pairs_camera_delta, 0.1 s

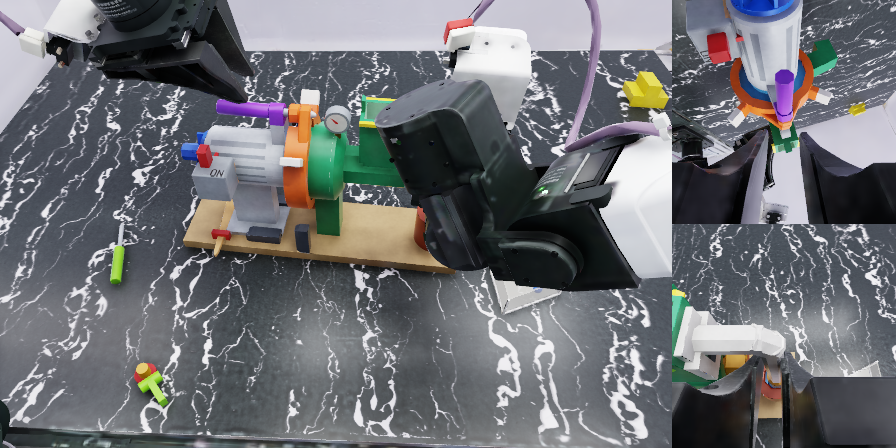R 117 -65 518, 15 -53 83, 99 10 -12, 16. L -100 -136 476, 30 47 83, 14 -88 45, 28. Camera 483, -2 -67 -74

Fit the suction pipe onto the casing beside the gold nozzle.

R: position x=+0 y=+5 z=+6 rotation rx=-0.1 ry=+0.0 rz=-0.2 grip=-16 | L: position x=+0 y=+0 z=+0 rotation rx=+0.0 ry=+0.1 rz=+0.1 grip=+1
